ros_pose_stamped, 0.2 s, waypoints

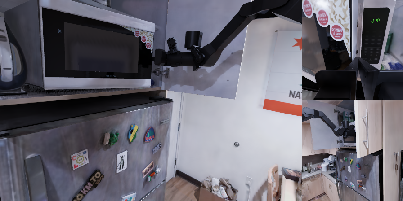R 667 -80 148, 99 15 -1, 15 -99 -1, 0. Camera 178 507 103, 63 -75 -19, -76 -65 5
pose: {position: {x: 0.6671, y: -0.0803, z: 0.1475}, orientation: {x: -0.708, y: -0.053, z: -0.702, w: 0.057}}
gripper: {position: 0.0000}

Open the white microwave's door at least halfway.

pose: {position: {x: 0.6534, y: -0.0705, z: 0.1450}, orientation: {x: -0.709, y: -0.057, z: -0.700, w: 0.062}}
